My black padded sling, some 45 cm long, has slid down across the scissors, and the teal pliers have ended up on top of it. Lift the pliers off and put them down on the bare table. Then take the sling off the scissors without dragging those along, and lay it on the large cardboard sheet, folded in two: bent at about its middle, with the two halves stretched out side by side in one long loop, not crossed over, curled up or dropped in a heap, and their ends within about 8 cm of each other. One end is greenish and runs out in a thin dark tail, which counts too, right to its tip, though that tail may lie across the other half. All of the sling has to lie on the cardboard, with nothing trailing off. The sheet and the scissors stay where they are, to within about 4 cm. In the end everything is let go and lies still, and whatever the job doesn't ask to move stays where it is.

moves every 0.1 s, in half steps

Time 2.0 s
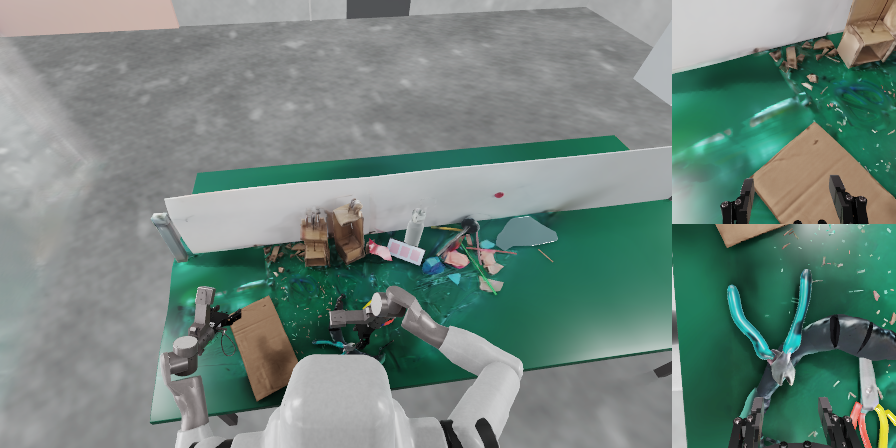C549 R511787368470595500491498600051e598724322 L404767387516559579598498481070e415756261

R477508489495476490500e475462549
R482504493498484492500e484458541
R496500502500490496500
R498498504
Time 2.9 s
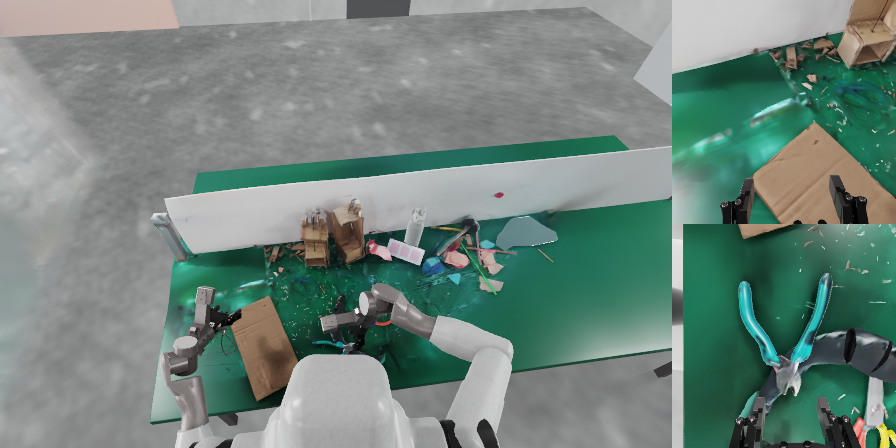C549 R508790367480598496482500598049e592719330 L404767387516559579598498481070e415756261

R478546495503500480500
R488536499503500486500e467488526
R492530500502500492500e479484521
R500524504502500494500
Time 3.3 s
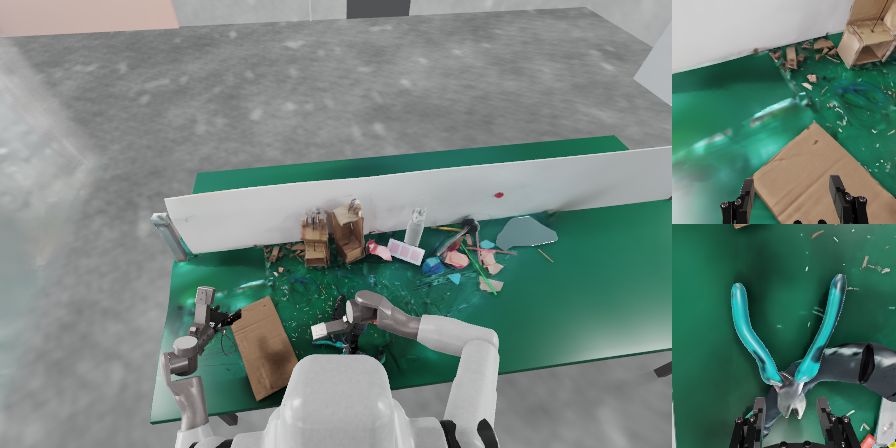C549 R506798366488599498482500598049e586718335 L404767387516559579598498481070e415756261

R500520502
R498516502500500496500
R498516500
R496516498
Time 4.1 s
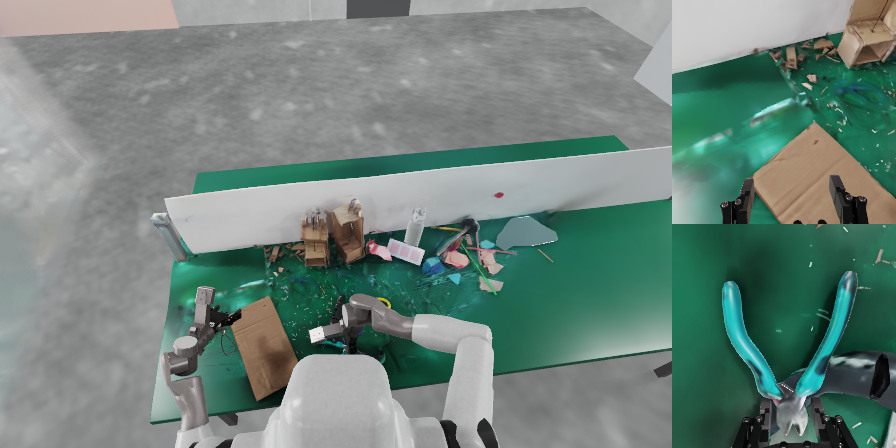C549 R505803366492600498482501598033e582717337 L404767387516559579598498481070e415756261

R498500500500500500462
R500500502502500500473
R500500502502500500473
R500500500500500500473
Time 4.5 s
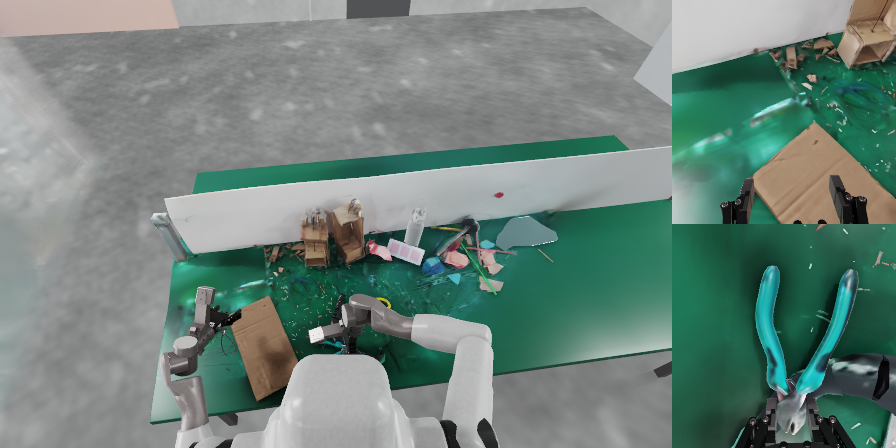C549 R505803366492600498482500598027e582717337 L404767387516559579598498481070e415756261

hold
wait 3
R500462500
R502424500
R530420508
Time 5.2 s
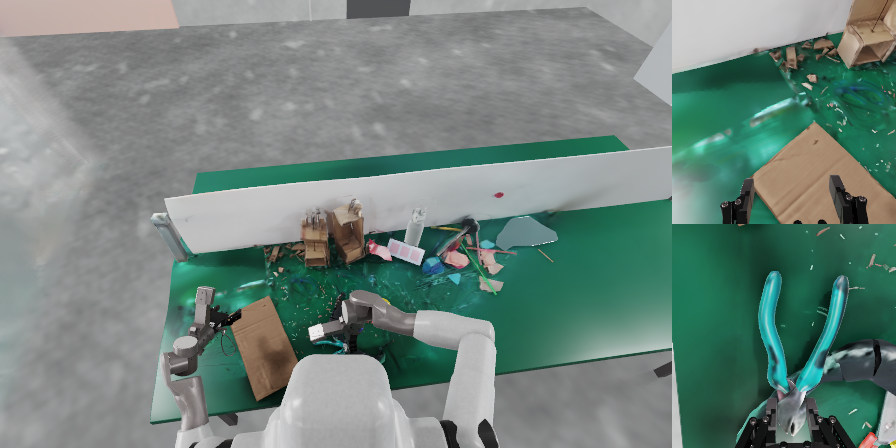C549 R506795365492600497482501598027e585713337 L404767387516559579598498481070e415756261

R560436509502500504490
R578468506500502506490
R576488504e570464466
R576500502500500504490e562466465
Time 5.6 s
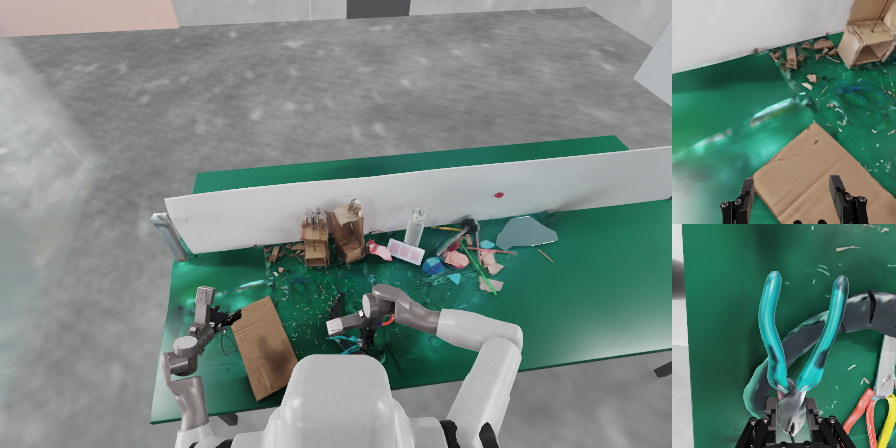C549 R520789366488599497482501598027e597707332 L404767387516559579598498481070e415756261

R550498503
R550498503
R558498499500500504490
R576500502
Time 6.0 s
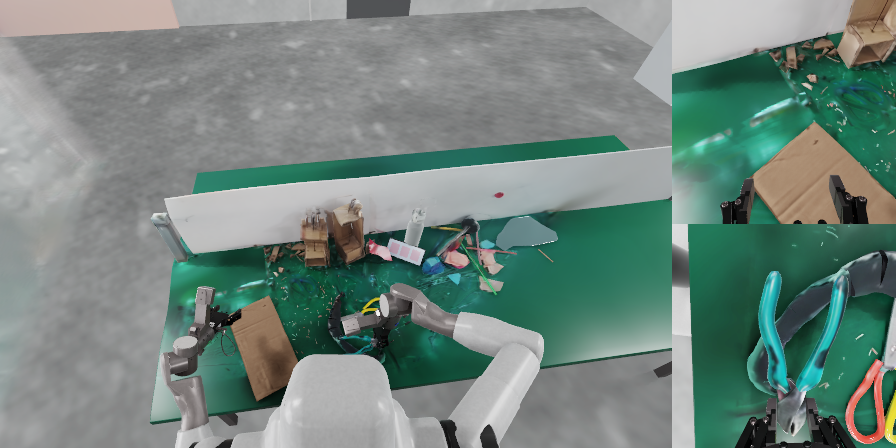C549 R532789367487599497482500598027e606703326 L404767387516559579598498481070e415756261

R578500502500502504490
R574502498
R578502498500502504490
R546502498
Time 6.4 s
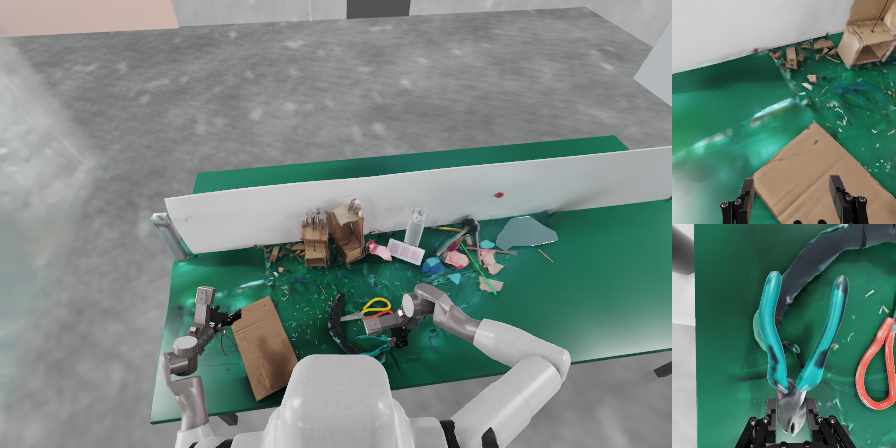C549 R546790367484599497482500598027e614701317 L404767387516559579598498481070e415756261

R548502498
R558500499498498504490
R578502500
R550502503
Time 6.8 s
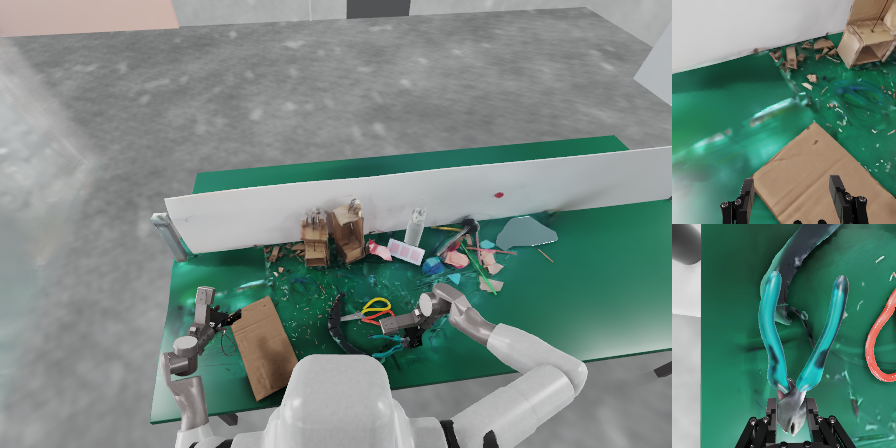C549 R557790367482598496482500598027e618699310 L404767387516559579598498481070e415756261

R548500500500502502490
R560500499500500506490
R580502500
R548502500
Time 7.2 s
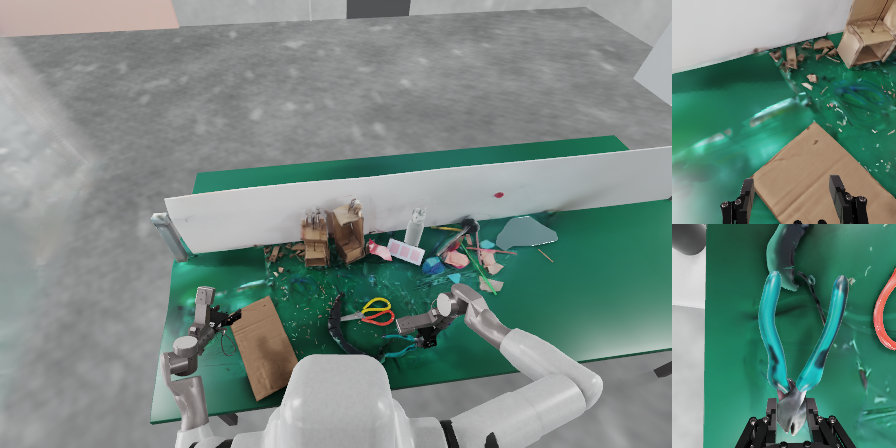C549 R568790367480598496482500598027e621697305 L404767387516559579598498481070e415756261

R546504500500502502490
R558506499498500506490
R580508500
R564526499
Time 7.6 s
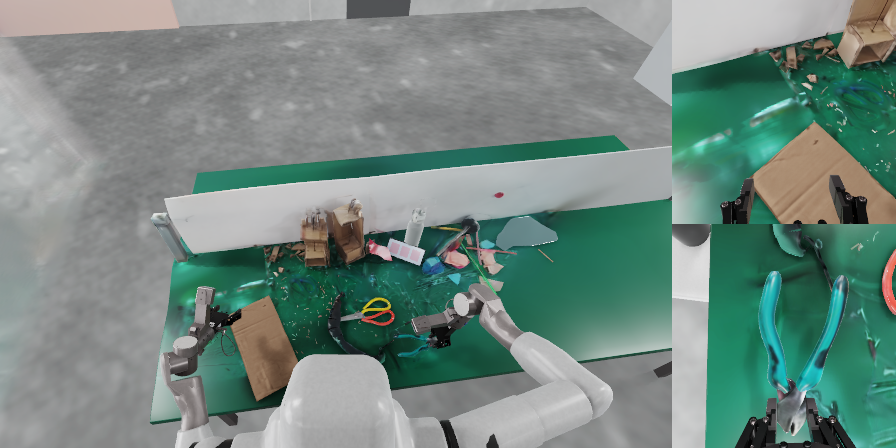C549 R579792367477597496482500598027e623696301 L404767387516559579598498481070e415756261

R546542498500502502490
R532544496
R516526497
R502522500
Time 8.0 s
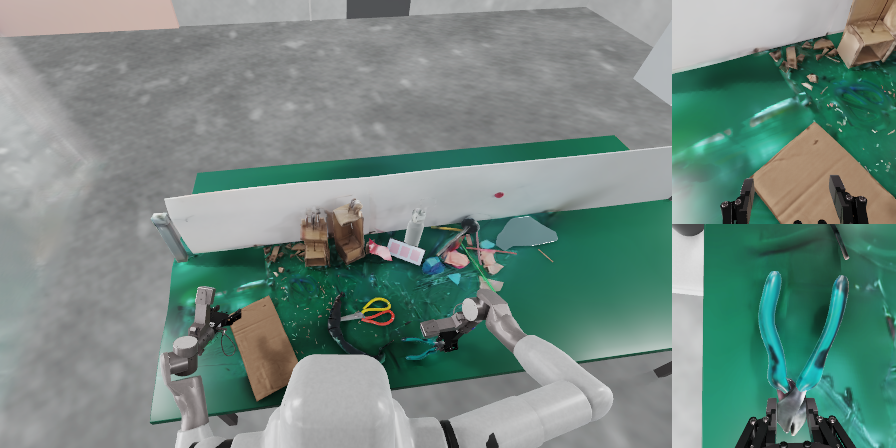C549 R586798367477597496483500598027e622697301 L404767387516559579598498481070e415756261

R496526502
R496528498
R496522498
R496518500
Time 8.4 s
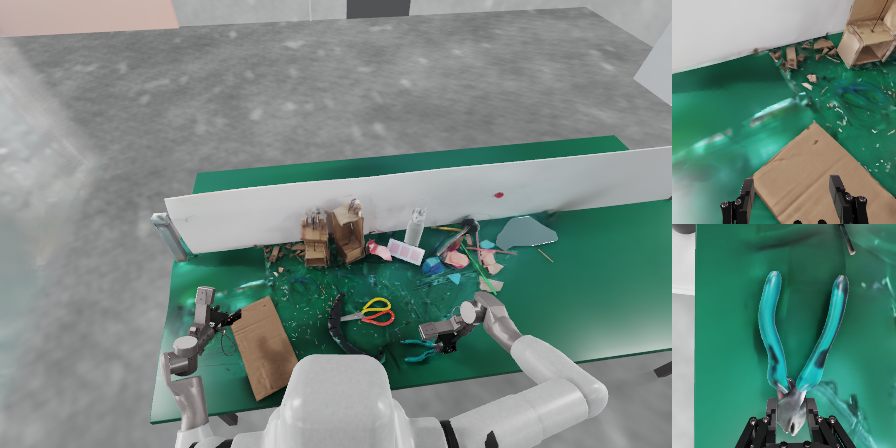C549 R585803367477597496483500598027e622698302 L404767387516559579598498481070e415756261

R498516500
R498516500
R498518500
R496516500
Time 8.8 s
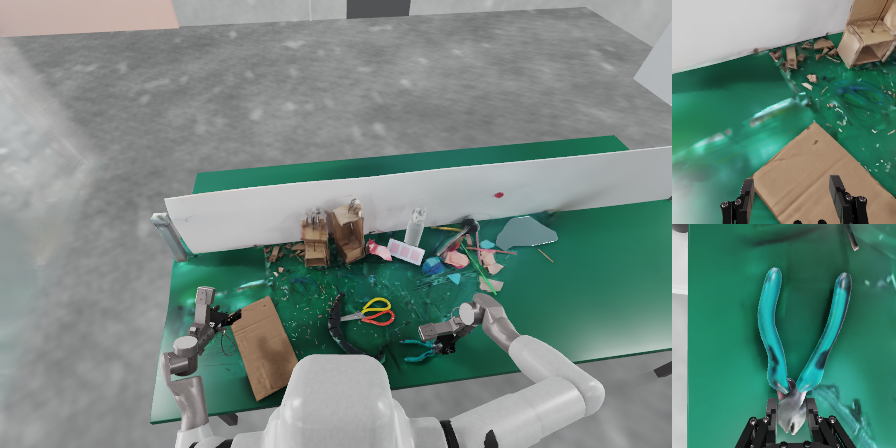C549 R585806367476597496483500598027e621699304 L404767387516559579598498481070e415756261

R498508498
R498504498
hold
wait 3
R498502498500498500520 L518504497500510506500
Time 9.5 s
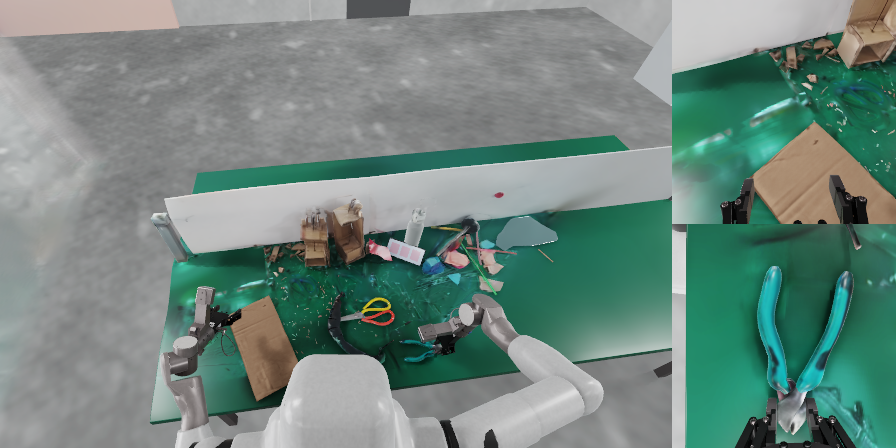C549 R585807367477597496482500598027e621699304 L405767387517559579598499480070e414756261

R498500498500498500520 L534508494501522512500
R498500500500500500517 L555512489501532520500
L563516485501538524500
L571518484501542524500
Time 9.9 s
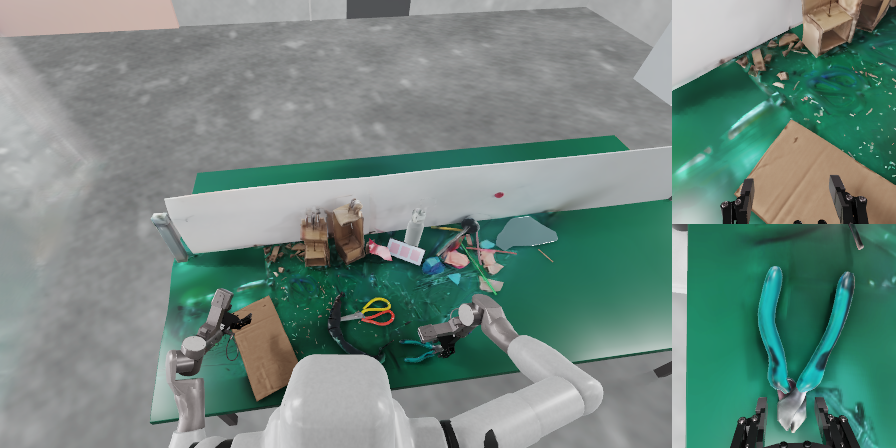C549 R585807367477597496482500598045e621700304 L414768386525560576592510462070e409753258

L567520483501540524500
R508462502 L567518483501540524500
R516426503 L569518483501540524500
R523404511 L567516485501540524495
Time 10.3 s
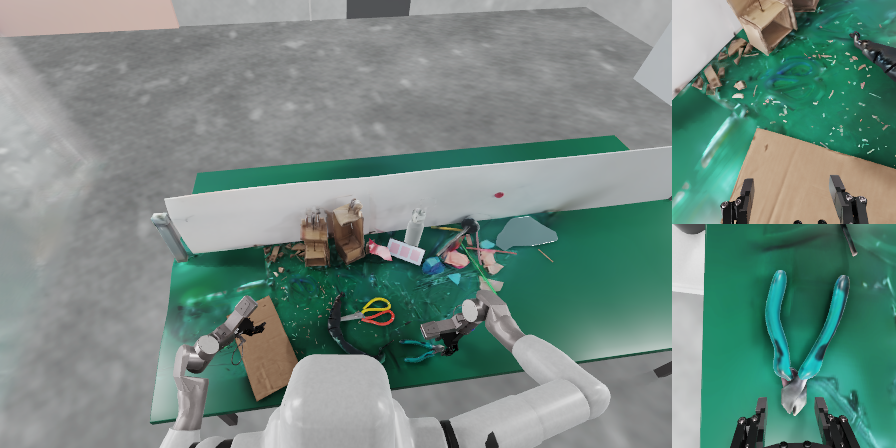C549 R587798366477597494481501598045e622697301 L429772382536565567572527436070e399748258

R523404511 L569514487501540524495
R523404511 L567512487503540526495
R523404511 L569512485503542524500
R515440511 L569512485503542524500
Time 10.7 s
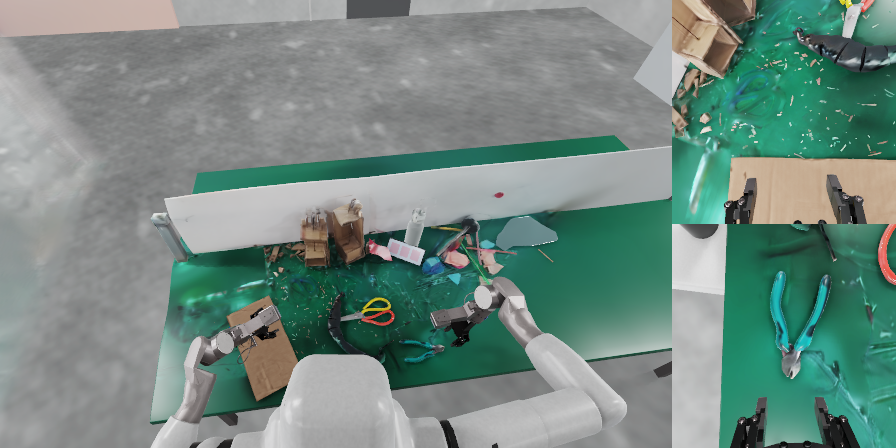C549 R591781367477597495482501598045e624693296 L442775379541571557545538420065e392744264

R506476508 L567514489503540524500
R502496500 L567514489501540524500
L567512487501540524500
L567510489503540524500
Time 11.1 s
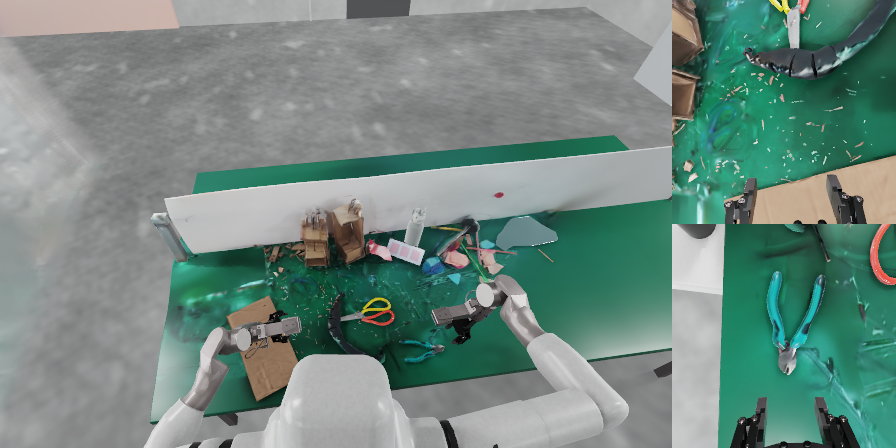C549 R591779368477597495482500598045e625692295 L455778376543578546514544411065e389741274

L567512489503542524500
L567512489503542524495
L567512489503540522495e500480574
L569510489503540522495e502476578
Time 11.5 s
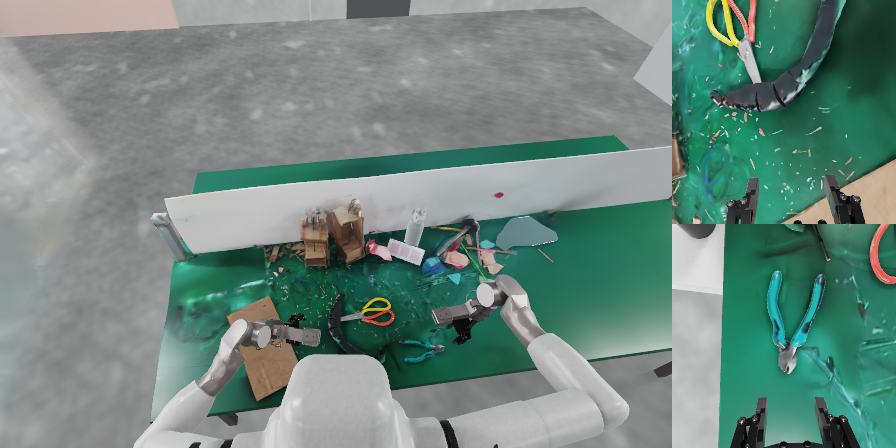C549 R591779368477597496482500598045e625692295 L468781374541584535481545413061e390739287

L563512491503540524500
L567510491503540524500
L569512489503540524500
L569510489503540524500e530470586
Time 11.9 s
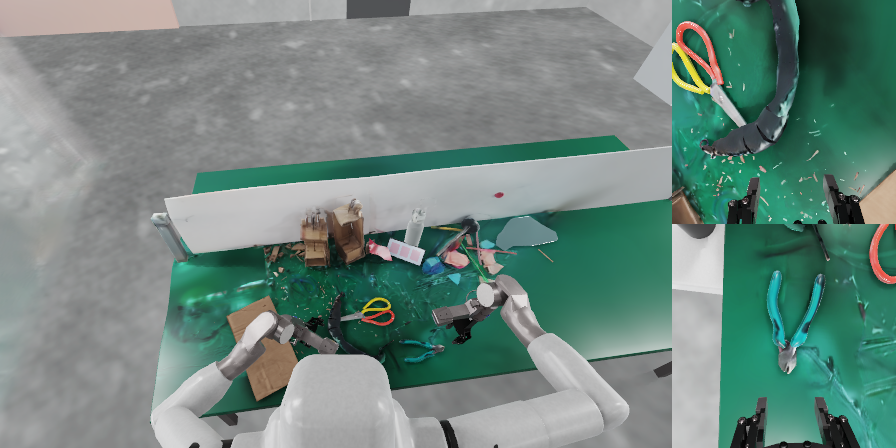C549 R591779368477597496482500598045e625692295 L481784371535590525450540423060e396737301

L569512489503540524500e530460588
L554508495505538522500
L550508493503532518500
L536506496501522514500
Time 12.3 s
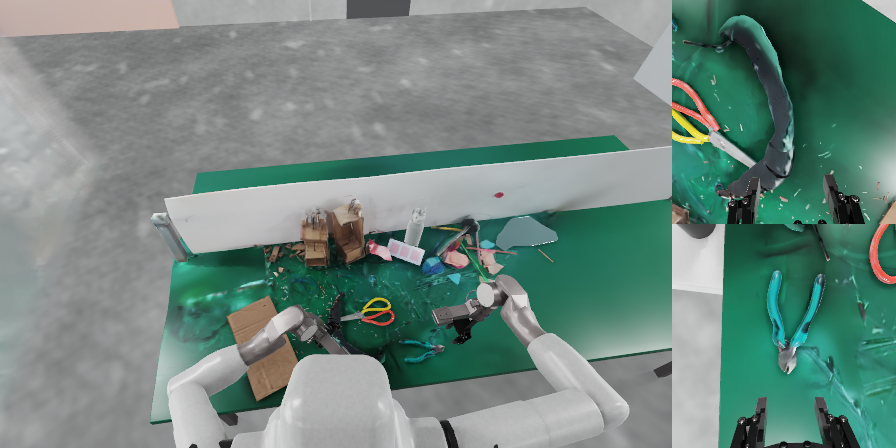C549 R591779368477597496482500598045e625692295 L492786369527594519428533439060e402732314

L528506497501516510500e516462547
L512502501502508506500e500464532
L498500506
L496500502
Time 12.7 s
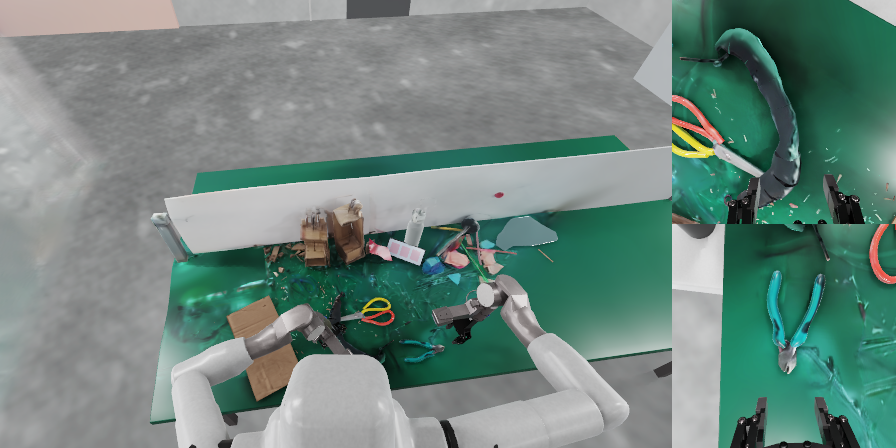C549 R591779368477597496482500598045e625692295 L495786369525595518424531443060e404728319

hold
hold
hold
L506526506500500500488
L513552513500500500488
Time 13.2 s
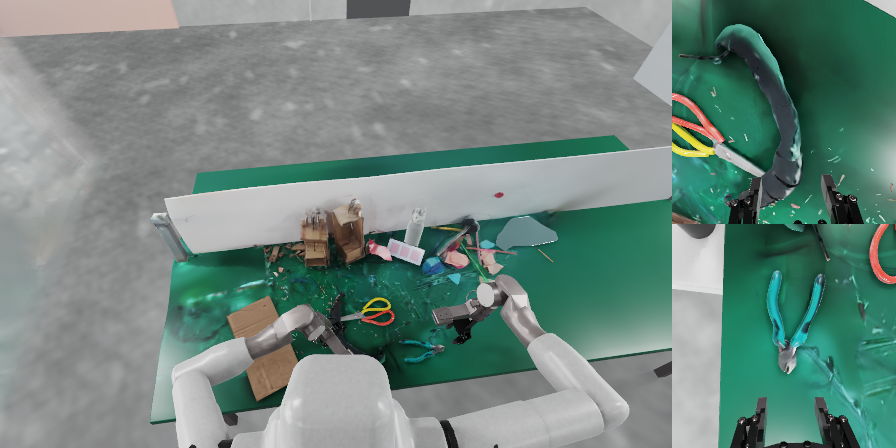C549 R591779368477597496482500598045e625692295 L495789370525595519424531443053e405728319

L515564511498500500487
L514556507498500500493e513490517
L510544505e509482520
L502524506
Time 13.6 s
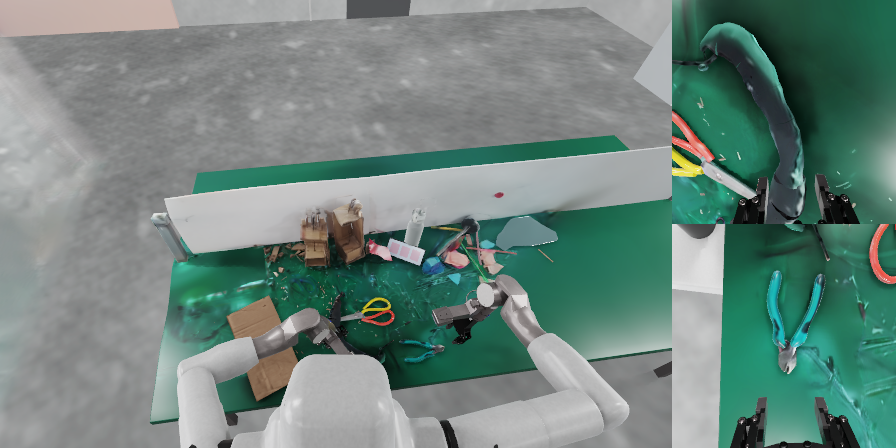C549 R591779368477597496482500598045e625692295 L498799372525595519424531443044e408728321

L504518504
L508518504
L506522502e507490512
L506520498e505486512
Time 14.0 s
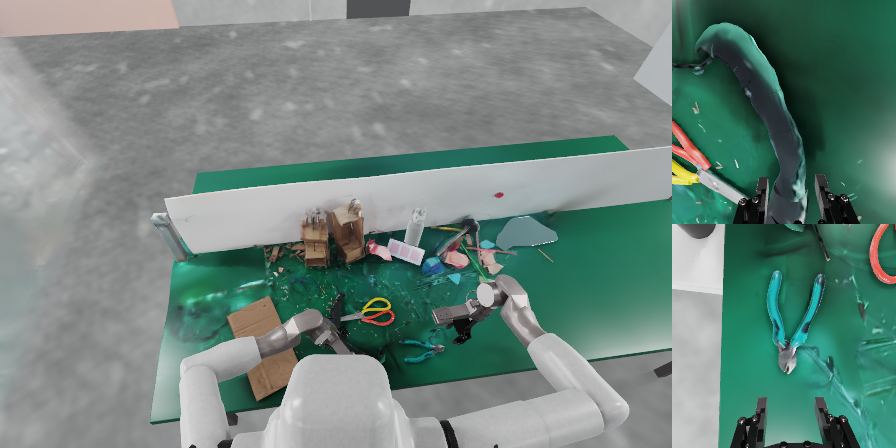C549 R591779368477597496482500598045e625692295 L499802372525595518424531443044e409727322

L502516504
L504514504
L504516502
L504514500
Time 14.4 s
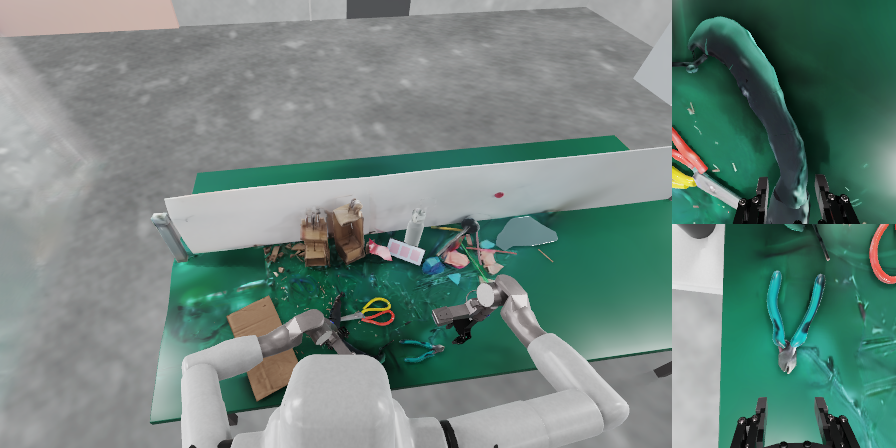C549 R591779368477597496482500598045e625692295 L499805373525595519424531443044e410726323

L504510498498500500460e504494506
L502504498498500500460e502492506
L500500502500500500468
L500500502500500500486
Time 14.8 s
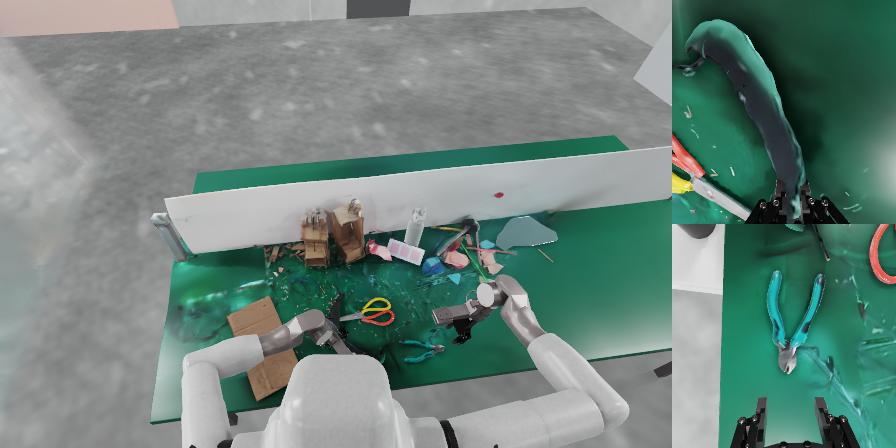C549 R591779368477597496482500598045e625692295 L499805373525595518424531443011e410726324

L500500500500500500489
L500500500500500500489
L502500500500500500489
hold
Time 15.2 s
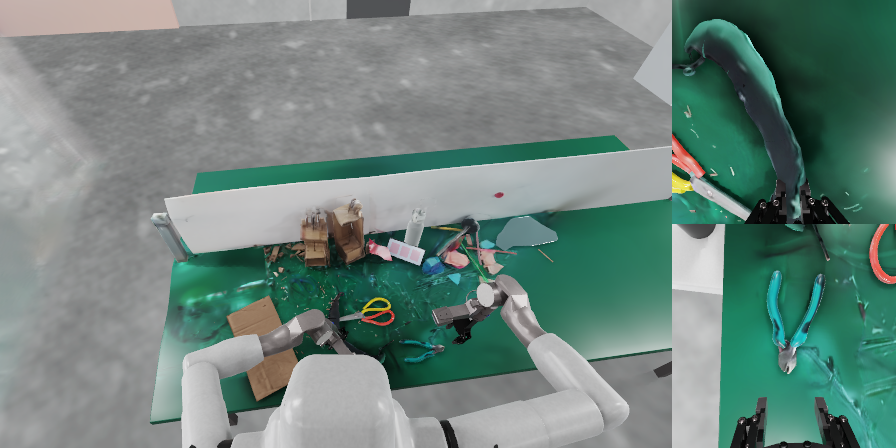C549 R591779368477597496482500598045e625692295 L499805373525595518424531443011e410726324

hold
hold
hold
L502466508498508504490
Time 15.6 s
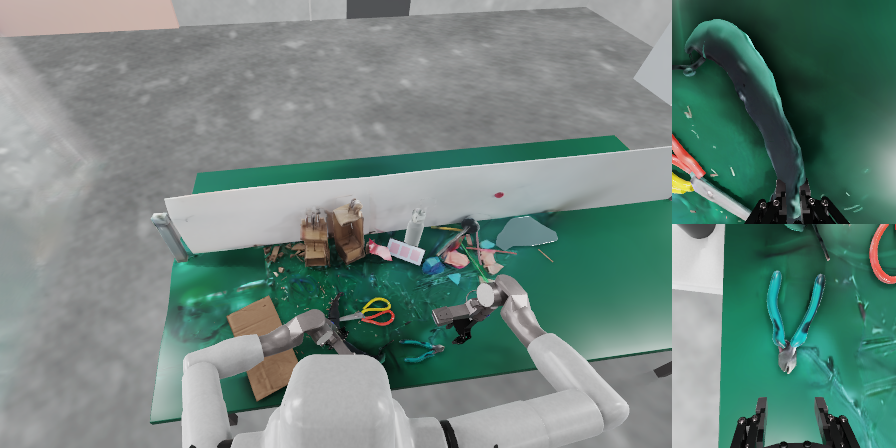C549 R591779368477597496482500598045e625692295 L499805373524596517423529443011e411725325

L501432516498514506490
L506390536500520508490
L508372540497524510490
L512360549499526510490e529398554
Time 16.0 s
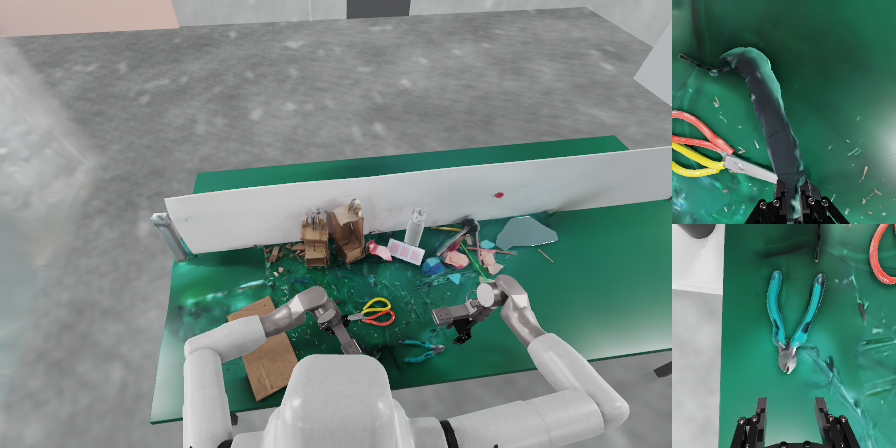C549 R591779368477597496482500598045e625692295 L500785377520598509414522454011e414714332

L508360548499526512490e534390550
L499362550499526514490
L504364546497526512490
L486376541501528514490e543340516
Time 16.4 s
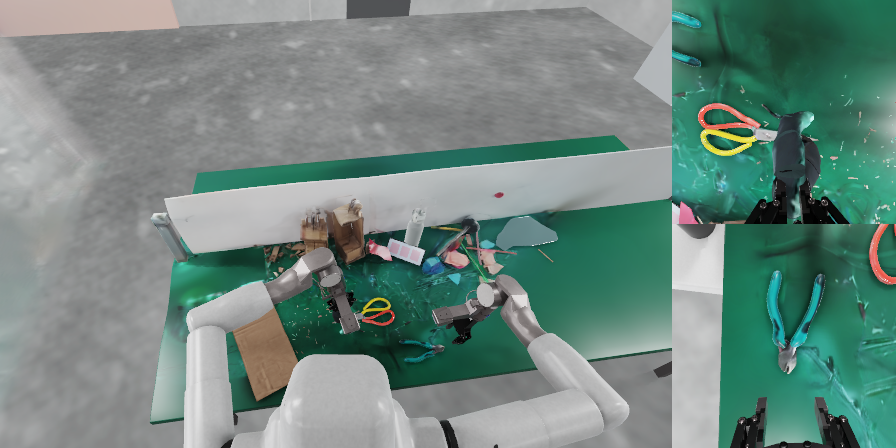C549 R591779368477597496482500598045e625692295 L502759383514599501405514472011e421690339

L468388536505532518490e540346498
L453430522509536520490
L453464510513538519490
L451494487511540517490
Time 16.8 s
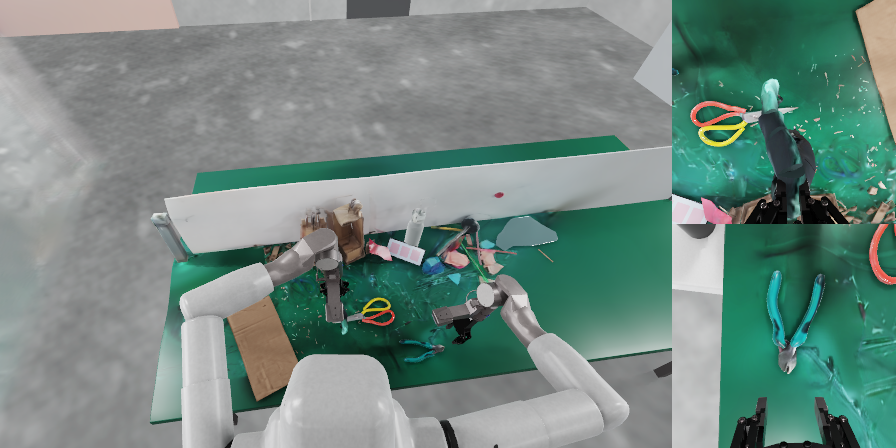C549 R591779368477597496482500598045e625692295 L493747386502600505400502499011e424671338

L447500481509542514490e471454480
L443504477509542512490e467450476
L435502483511542517490
L439504477509542516490
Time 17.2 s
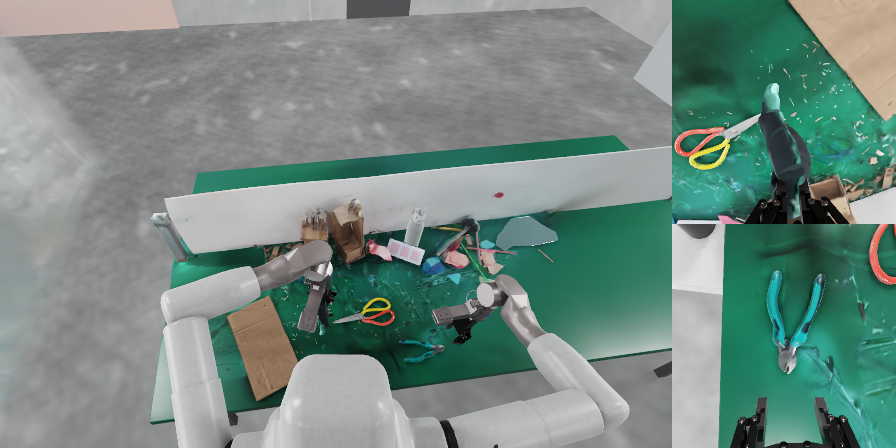C549 R591779368477597496482500598045e625692295 L482748382494599513405491529011e417665334

L445504473509540514490
L449504471509540512490e461470474
L453504470507542512490e463468472
L446502467509542516490
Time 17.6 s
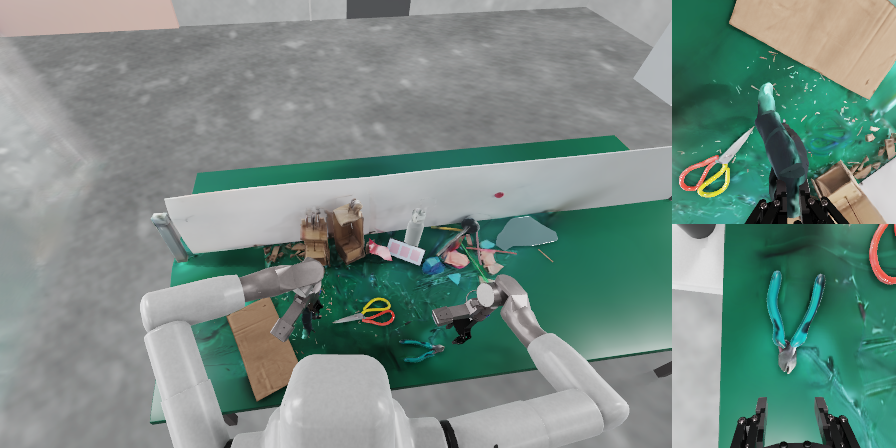C549 R591779368477597496482500598045e625692295 L471749377489597522419479554011e409662329

L446504463509542514490
L452504458507542512490
L456506454507542512490e447508469
L458508452507542512490e450506465
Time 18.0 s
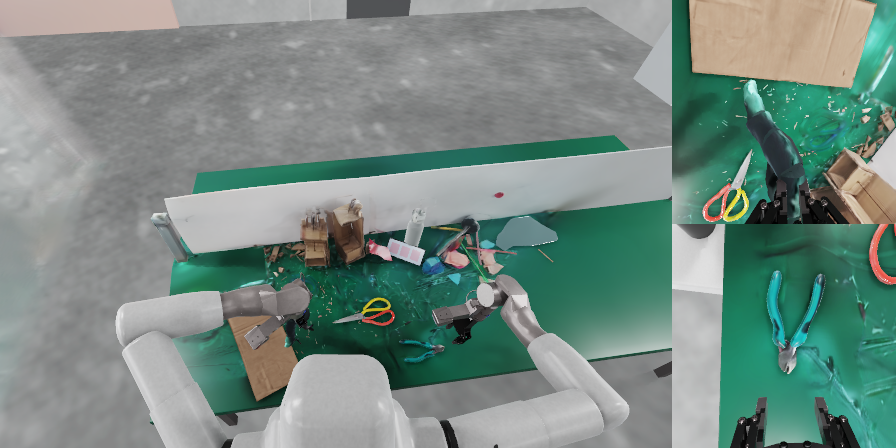C549 R591779368477597496482500598045e625692295 L461750370488594533441467574010e398663323

L457506450507542514490
L459506448507540514490
L461506448507540514490
L460504454507536514490e473462449
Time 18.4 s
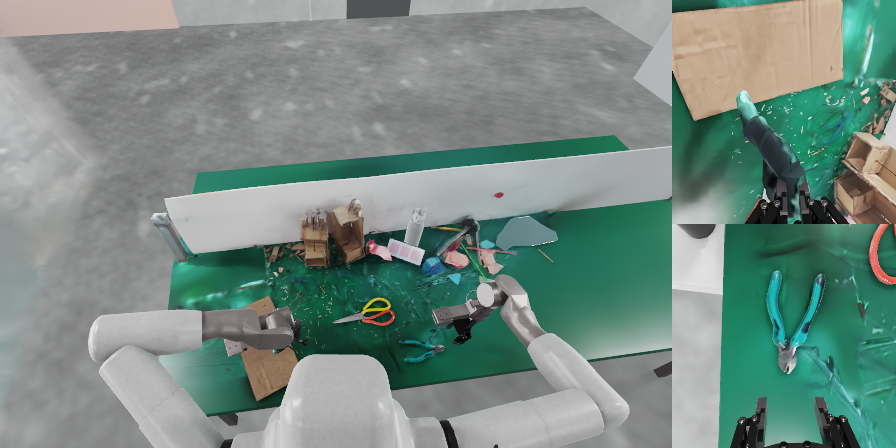C549 R591779368477597496482500598045e625692295 L454751361490590542468457585010e390661315

L464504458507532512490
L474502469506524508491
L481504475502516506491e490476469
L491500490500506502491e501474484
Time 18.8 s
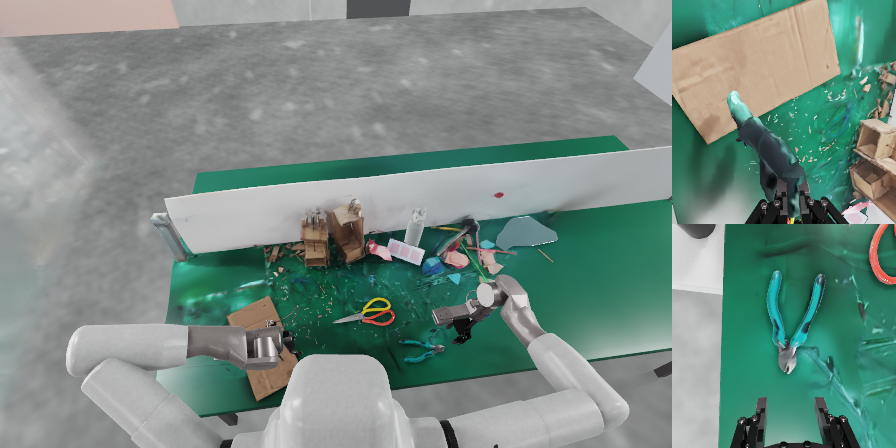C549 R591779368477597496482500598045e625692295 L449751356492588546484453587010e386658309

L494498498
hold
hold
hold
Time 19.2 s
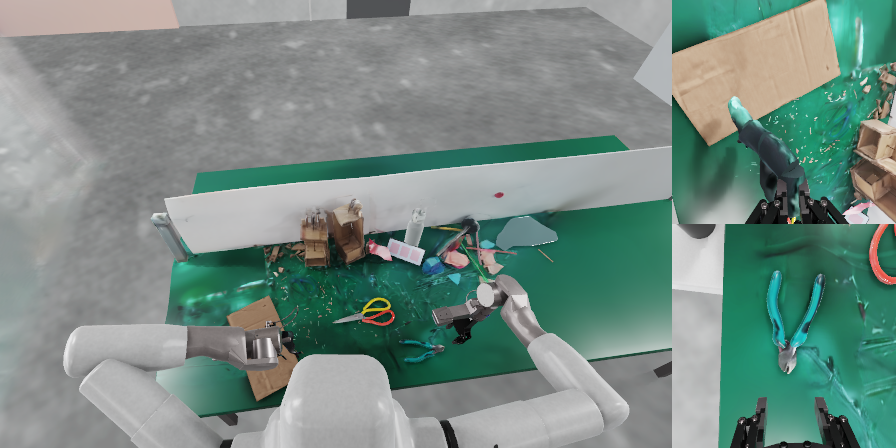C549 R591779368477597496482500598045e625692295 L449751356492589546484453587010e387656308

hold
hold
hold
hold
hold
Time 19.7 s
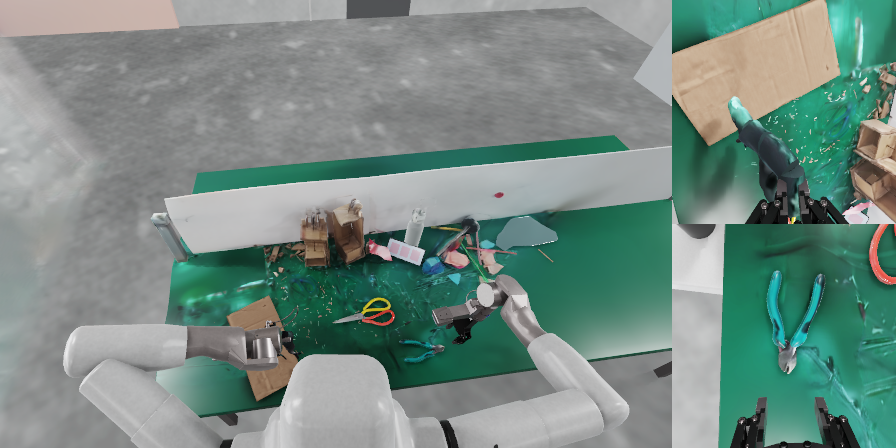C549 R591779368477597496482500598045e625692295 L449751356492588546484453587010e387656308

hold
hold
hold
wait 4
L484526495494496500491
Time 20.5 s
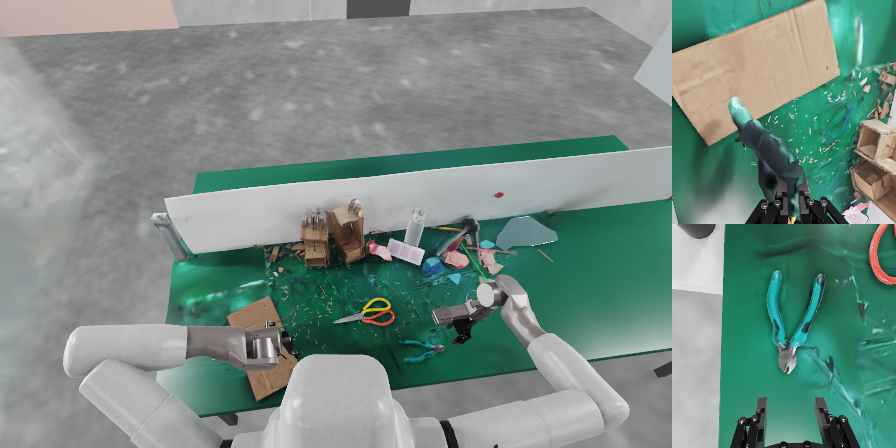C549 R591779368477597496482500598045e625692295 L448752356492588546484453587009e386657308

L470552490486492497491
L469554484484490497491
L466552496486490497491e502496500
L461558510484490497491e506496504
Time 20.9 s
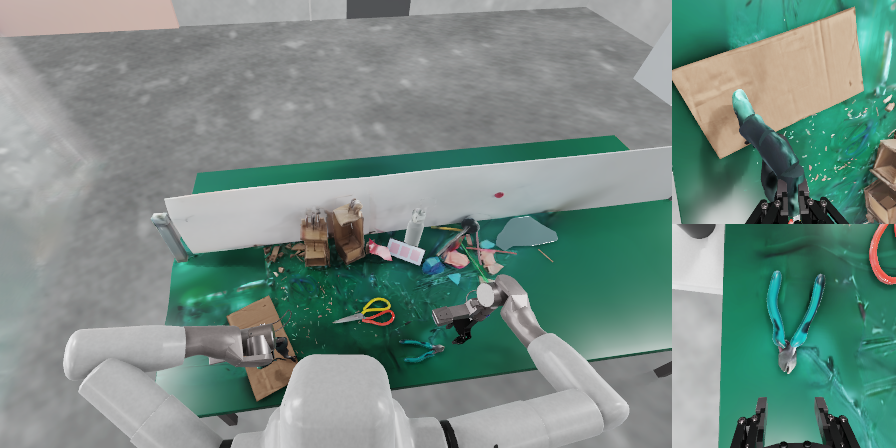C549 R591779368477597496482500598045e625692295 L443762355492593537478462590007e385659308

L459546514488492499492
L463544522488492497500
L463548528486490497500
L463540528490490499500
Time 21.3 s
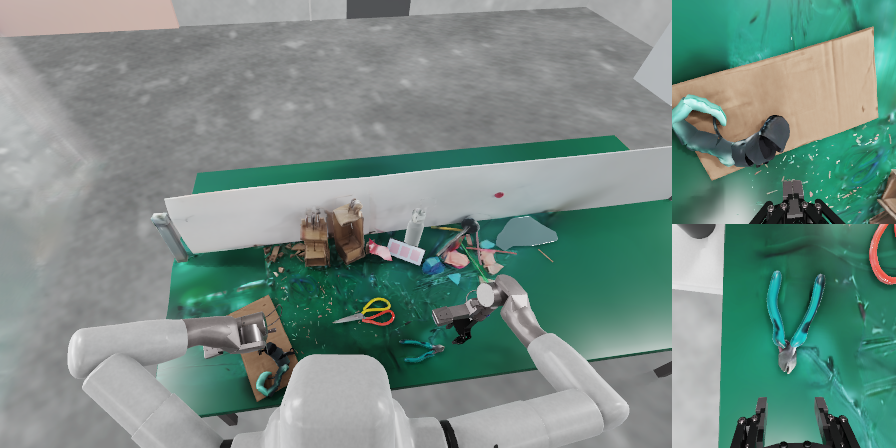C549 R591779368477597496482500598045e625692295 L435770361492595529472470591000e386660309

L500500500500500500500
L500500500500500500500
L500502504
L492506506
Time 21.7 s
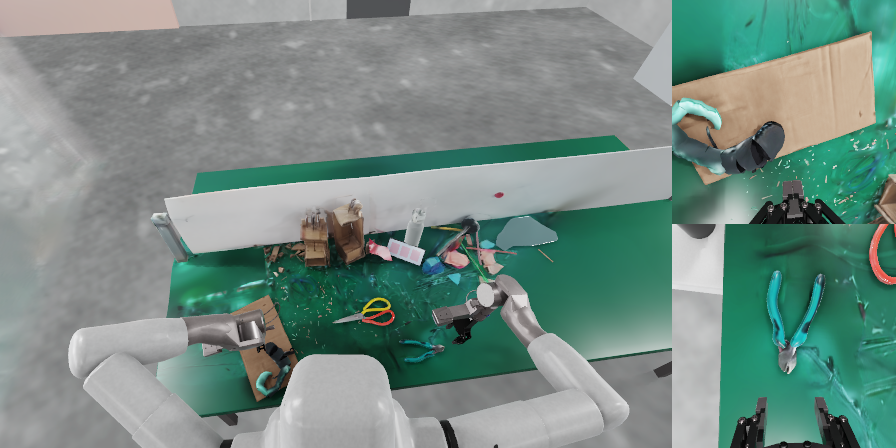C549 R591779368477597496482500598045e625692295 L434771362491595529471470591000e386660310

L500504496
L500504496
L500504496
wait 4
L508508492498488498514
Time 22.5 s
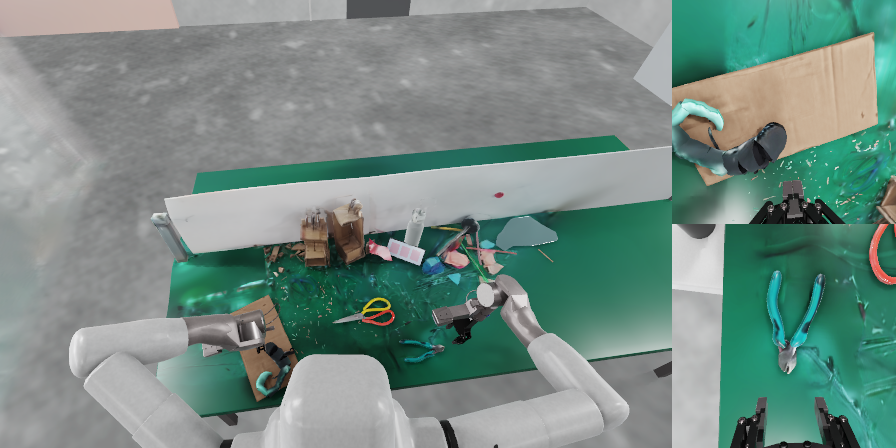C549 R591779368477597496482500598045e625692295 L434771361491596528470470591001e386661310

L515516485496476496507
L523522479496468496508
L525526475494460494500
L529530473494460494508
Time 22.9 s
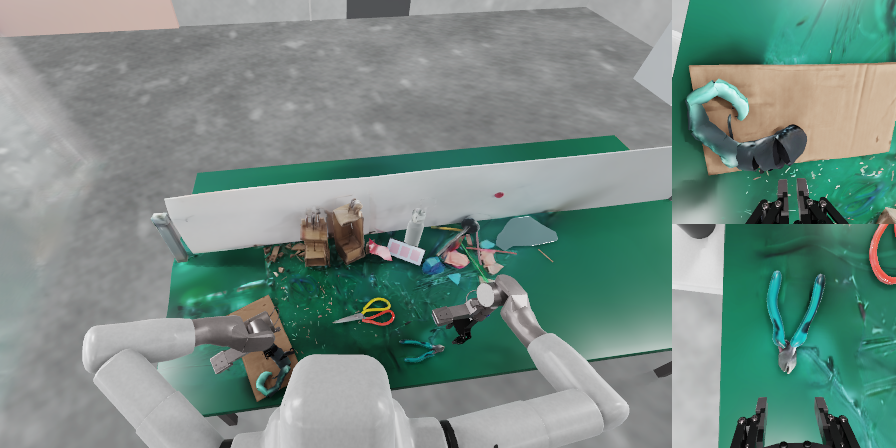C549 R591779368477597496482500598045e625692295 L438776356488597522446475581009e386667314

L527528475494460494506
L527528475494460494510
L525528477494458496507
L523530473494458496511e509536520
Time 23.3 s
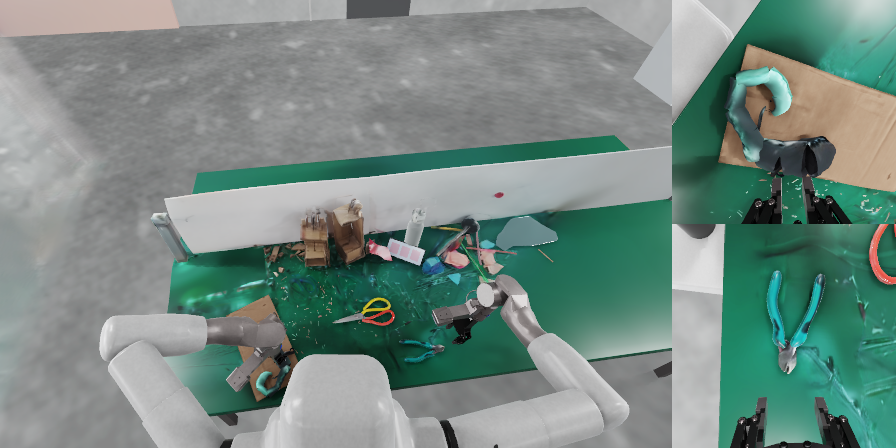C549 R591779368477597496482500598045e625692295 L444782350486598513423481561020e390670320

L523530473494458496507e499546514
L529530471494458492510
L529528473494458494507
L523524475494464496509
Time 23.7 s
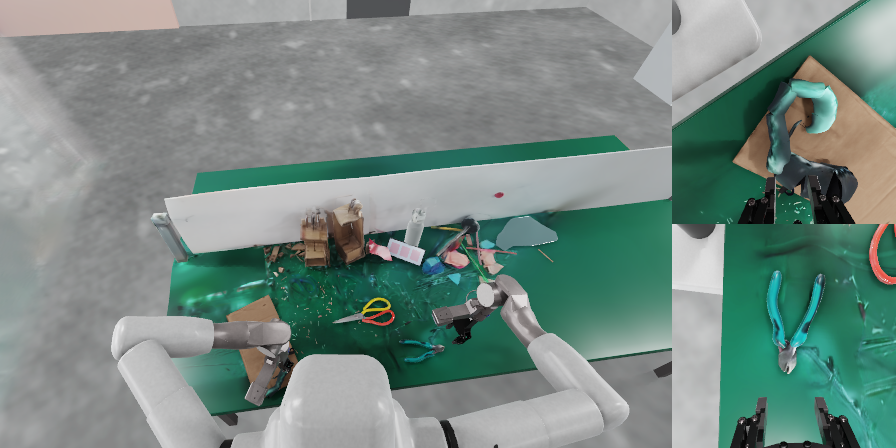C549 R591779368477597496482500598045e625692295 L449788344488599505407487535031e391677322

L521522481496468496506
L517516487498476496506e500524504
L512512491498484498500
L506504494498492498500
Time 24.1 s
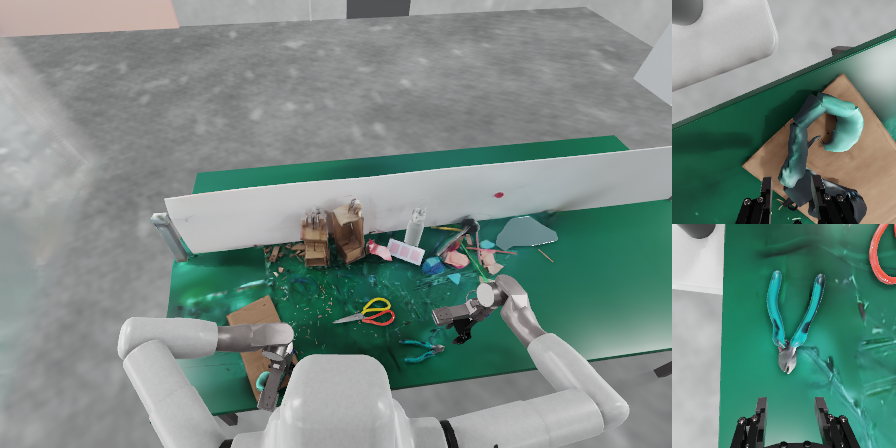C549 R591779368477597496482500598045e625692295 L452791342489599501403489521037e392681324

hold
hold
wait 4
L496526508502500502500
L491546514502500504500
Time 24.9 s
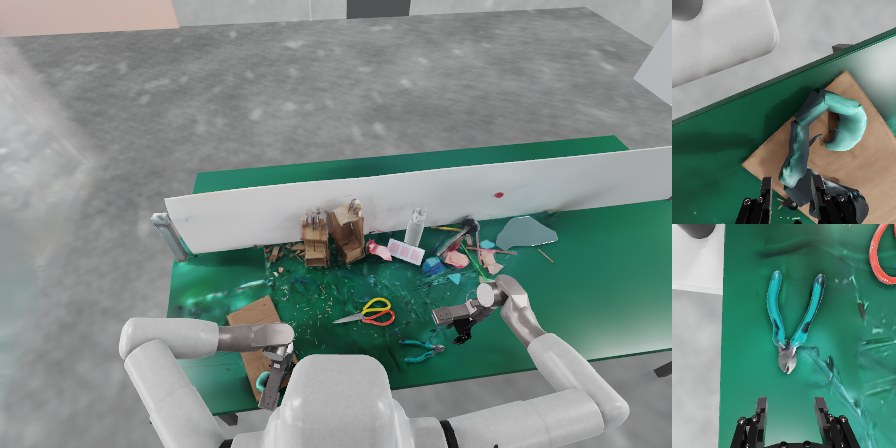C549 R591779368477597496482500598045e625692295 L452793343489599503403489521037e392682324

L488552507500500506500
L492532504
L494526504
L496526506
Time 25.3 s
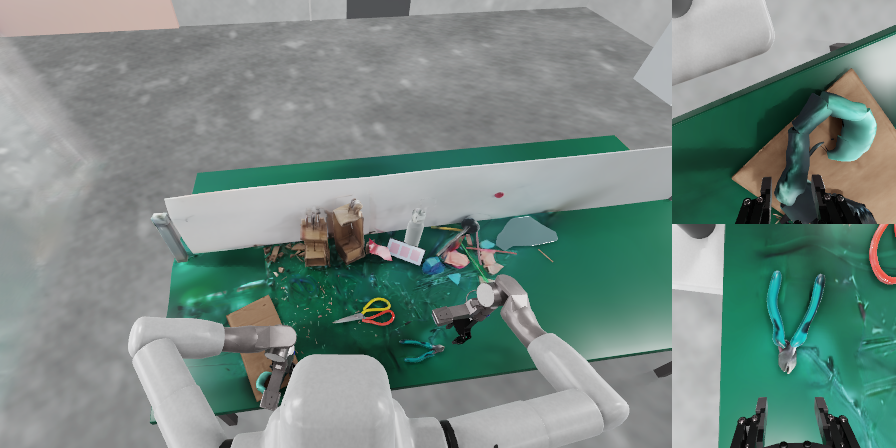C549 R591779368477597496482500598045e625692295 L451800345487599503403487521037e394686326

L494526504
L496522504e500524500
L496520504e498524498
L498518502
